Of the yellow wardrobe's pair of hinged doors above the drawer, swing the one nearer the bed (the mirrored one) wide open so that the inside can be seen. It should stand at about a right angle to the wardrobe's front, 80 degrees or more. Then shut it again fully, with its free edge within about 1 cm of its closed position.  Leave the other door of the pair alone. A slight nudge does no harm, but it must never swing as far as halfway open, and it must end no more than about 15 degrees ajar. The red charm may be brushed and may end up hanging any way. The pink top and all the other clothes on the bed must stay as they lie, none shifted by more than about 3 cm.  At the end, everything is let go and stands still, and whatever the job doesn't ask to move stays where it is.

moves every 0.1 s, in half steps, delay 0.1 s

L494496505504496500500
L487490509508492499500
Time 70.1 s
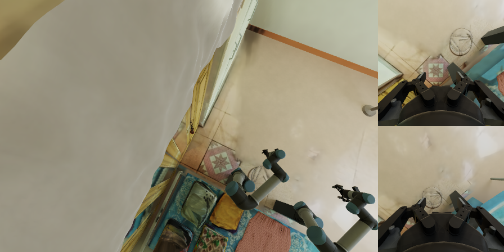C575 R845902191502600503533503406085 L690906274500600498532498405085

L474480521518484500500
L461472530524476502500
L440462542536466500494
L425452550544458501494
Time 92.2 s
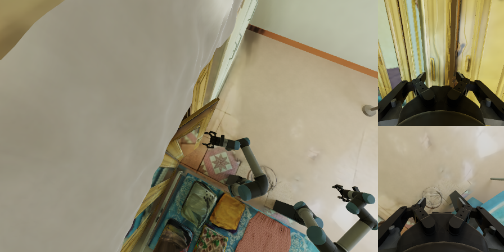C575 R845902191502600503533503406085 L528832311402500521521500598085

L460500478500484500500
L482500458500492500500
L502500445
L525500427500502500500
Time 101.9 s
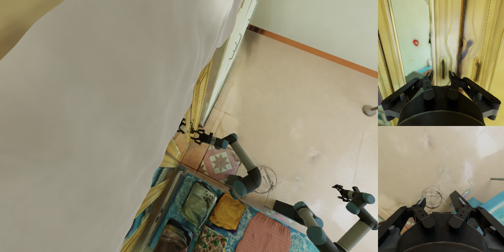C575 R845902191502600503533503406085 L508832319405500532532500595051

L613500444500500500530
L597500450500500500516
L569500465500500500508
L544500477
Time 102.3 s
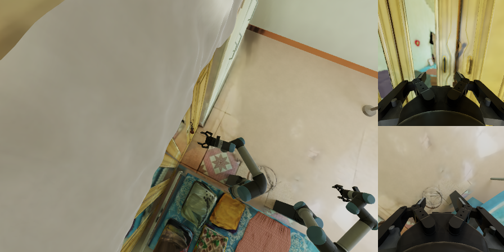C575 R845902191502600503533503406085 L521832312405500532532500595084

L525502489
L514502495
L508502499
L506500499
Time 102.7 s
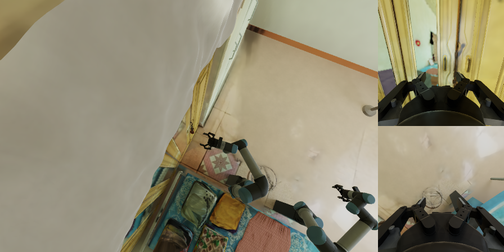C575 R845902191502600503533503406085 L525832310405500532532500595084

hold
hold
hold
hold
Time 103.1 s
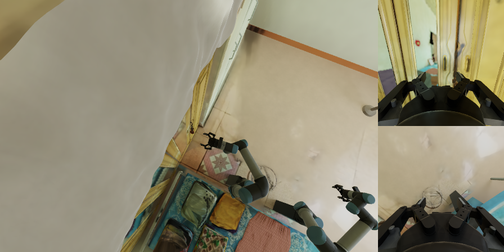C575 R845902191502600503533503406085 L526832309405500532532500595084

hold
hold
hold
hold
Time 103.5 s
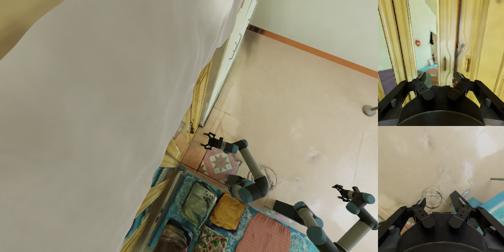C575 R845902191502600503533503406085 L526832309405500532532500595084

hold
hold
hold
hold
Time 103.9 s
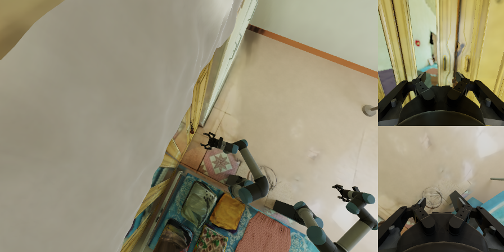C575 R845902191502600503533503406085 L526832310405500532532500595084

hold
hold
hold
hold
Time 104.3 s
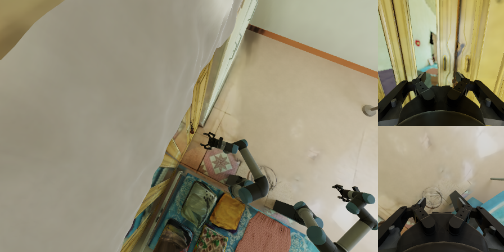C575 R845902191502600503533503406085 L525832310405500532532500595084

done
